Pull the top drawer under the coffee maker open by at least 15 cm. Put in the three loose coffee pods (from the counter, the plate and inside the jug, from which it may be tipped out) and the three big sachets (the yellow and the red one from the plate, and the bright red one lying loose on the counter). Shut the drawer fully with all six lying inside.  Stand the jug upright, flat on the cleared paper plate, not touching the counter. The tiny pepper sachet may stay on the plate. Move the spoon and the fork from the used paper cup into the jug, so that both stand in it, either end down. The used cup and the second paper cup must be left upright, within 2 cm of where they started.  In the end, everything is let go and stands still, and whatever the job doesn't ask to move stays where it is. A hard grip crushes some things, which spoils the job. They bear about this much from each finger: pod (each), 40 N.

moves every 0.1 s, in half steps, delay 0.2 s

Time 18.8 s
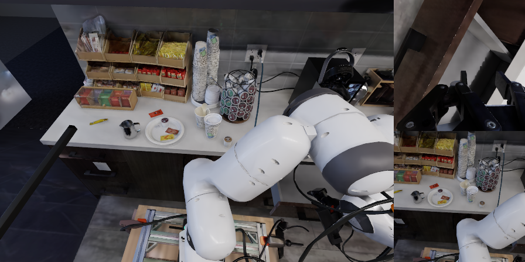C547 R628709343483575564456436563044e565567311

R450470539487470481500
R448468546486470479506
R447468550486468479506
R448470548486470479500
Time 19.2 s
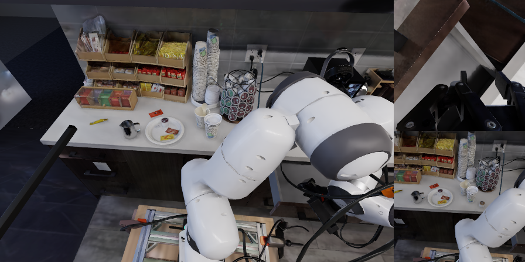C547 R618705350479579557442443558045e556561314

R447470552486470479500
R445472553486470479500
R445472553486470479500
R444472555488470478505
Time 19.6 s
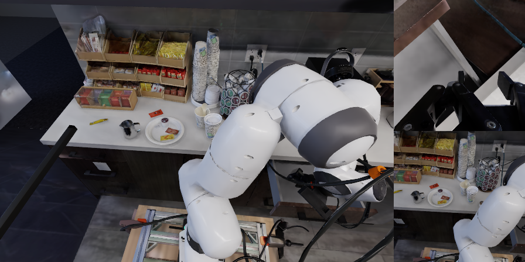C547 R608701359476584549429451550051e548556316

R445472559488470478505
R447472559489472480500
R447474561487472481500
R445474561487474481500
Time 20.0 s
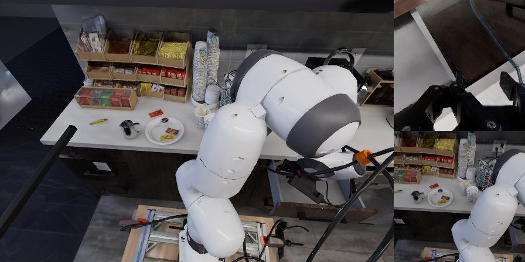C547 R598698367475588541417459538056e540552317

R446474565487474481500
R445474567489474480506
R445474567488476478506
R445476569488476478505
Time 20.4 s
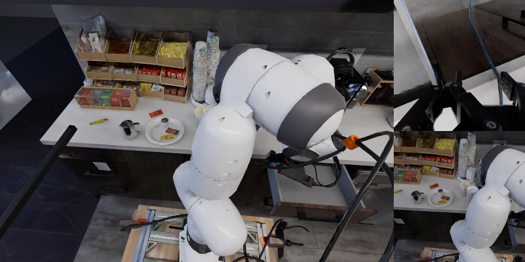C547 R587695376475592532409467525056e532550318

R465480550492484483500
R465480552494484483500
R465482556494480483500
R461482559493478481500
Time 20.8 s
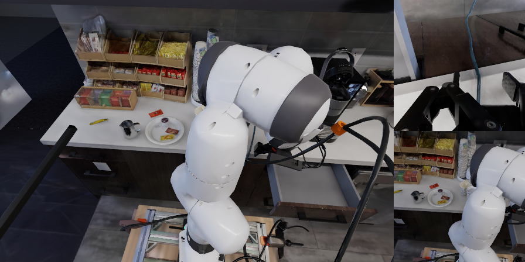C547 R577693385478595523404474513062e527548319

R451482570491476482505
R447480575493476479505
R450480574493476481500
R447480579493476481500
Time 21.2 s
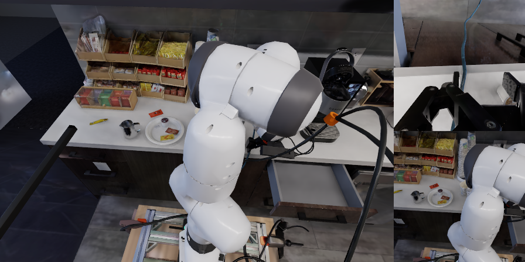C547 R569692391481597516402481499065e523548320

R448480581493474481500
R451480584496476483500
R448482591496476483506
R447484594496474484506
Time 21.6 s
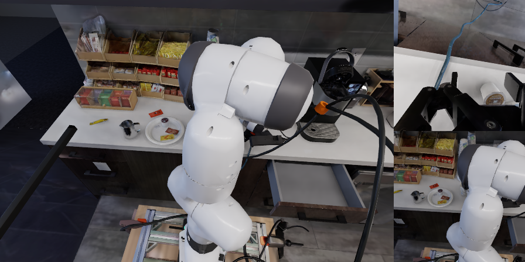C547 R560691398486599508402488486067e520547321

R447486594496476484505
R462492578498484492500
R468504570497488495500
R476512562497490495500
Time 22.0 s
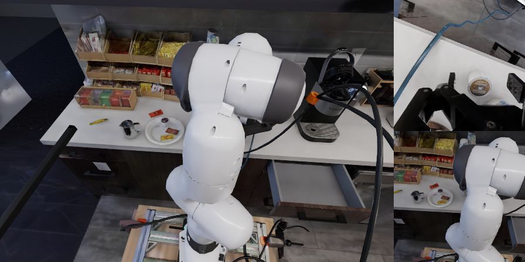C547 R550688408496600503405497469073e518548323

R478518561495492495500
R476518560497492497500
R479514557
R487516548
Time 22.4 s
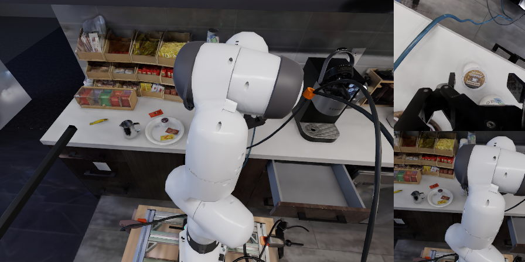C547 R546690412500600500408500461073e519548326

R494516543
R498518540
R498520540
R498520540
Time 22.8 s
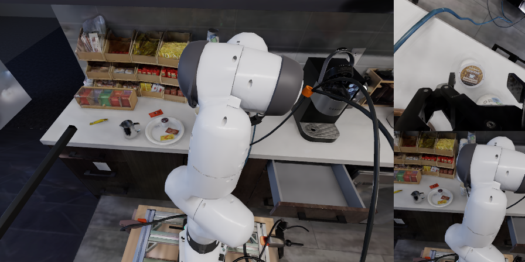C547 R544692414500600499409500459073e520550329

R500518541
R500512541
R502506543504504499500
R502504543504504499500
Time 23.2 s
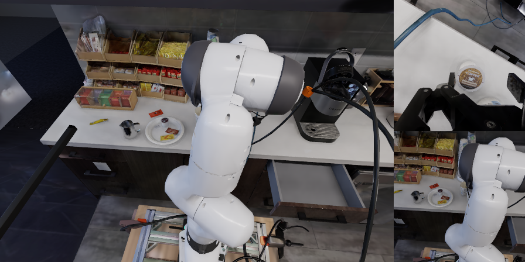C547 R543694414500600498409499459073e522551331

R502502541504504499500
R501502539504506501500
R502502533504504501500
R503504522
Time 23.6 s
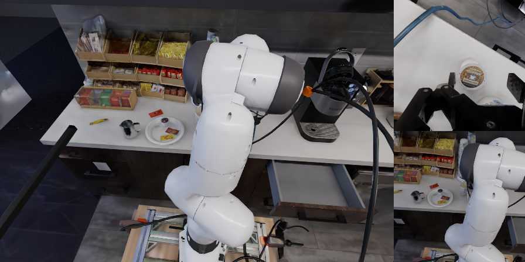C547 R543695415500600498409499459073e523551332

R503504512
R501502504
hold
hold
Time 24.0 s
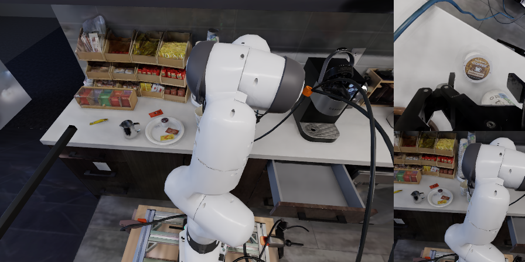C547 R544695419500600499408499460073e524552334

R499496496
R499496496
R501496496
R501496496
R501496496
R501496496
R501496496
R501496496
R501496496
R499498496
R499500494
R499500494
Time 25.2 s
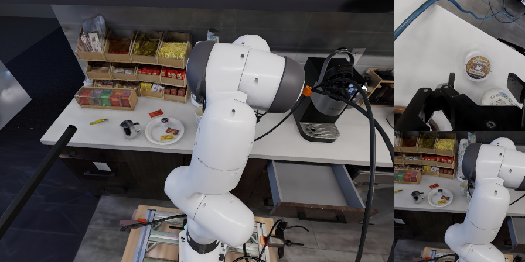C547 R544695419500600500408500460073e524552334

R499500496
hold
hold
hold
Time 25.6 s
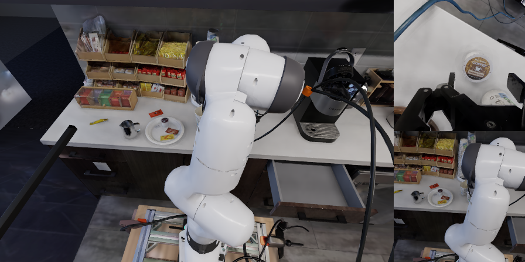C547 R544695419500600500408500460073e524552333

R500524500
R500540500
R500550502
R499556504
R498556509
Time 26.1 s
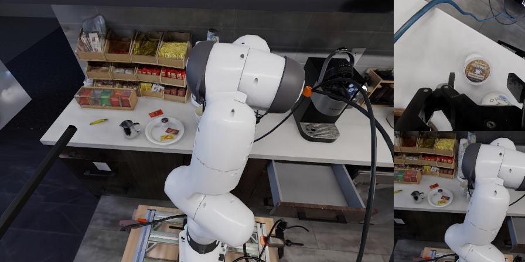C547 R544696418501600500409500459073e524552334

R497550511
R497544513
R497538513
R498534515
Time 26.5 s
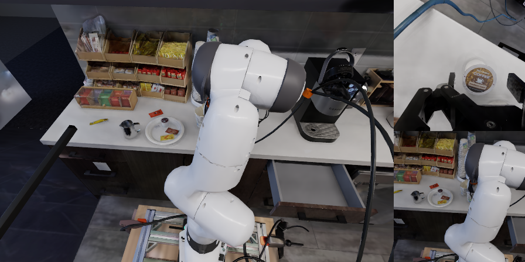C547 R544702417500600499409500459073e527554337

R498532515
R499534515
R499530515
R500526516
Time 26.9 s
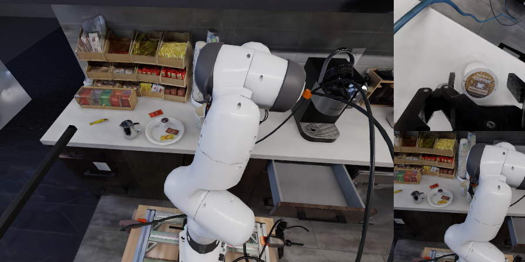C547 R544705417500600499409500459073e528556339

R500520516
R500516516
R500514516
R500514516500502500460
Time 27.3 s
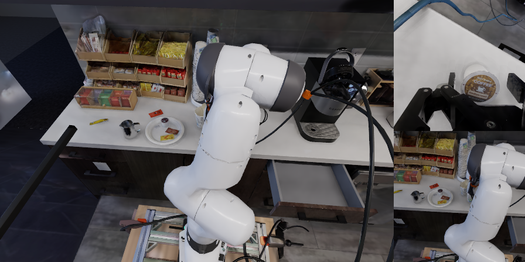C547 R544707417500600499409500459073e529557340

R500514516500502500460
R501512512500502500460
R500508508500500502460
R501502504500500500460
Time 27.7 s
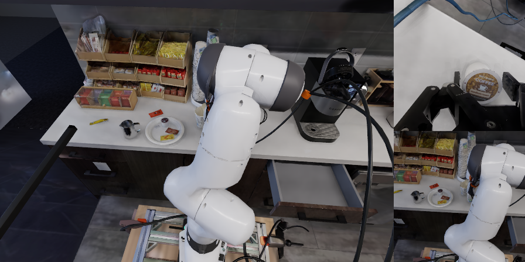C547 R544708418500600500408500460057e529557341

R500500500500500500460
R499500496500500500460
R499500496500500500460
hold
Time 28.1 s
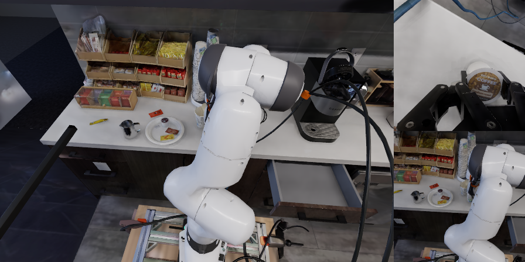C547 R544709419500600500408500460044e530558342

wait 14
R501474496
R500450494
R512430464498504500490
R525412434498508500490
R536428411498508500490
R542450397498508500490
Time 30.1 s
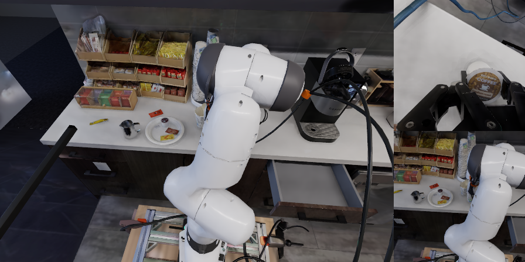C547 R544706418500600500407500462044e528556340

R542472395498508500490
R528482423
R536488436502504501490
R546492443504506501490
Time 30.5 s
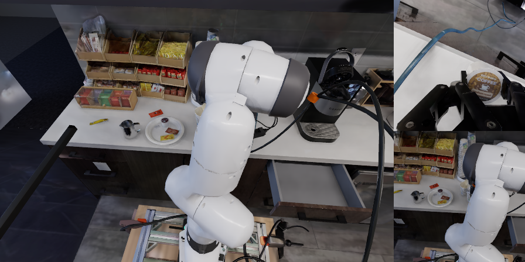C547 R550701406501600499405500467044e525551331

R559494438504508501490
R550492453504506501490
R560492460504506501490
R567494465504506501490
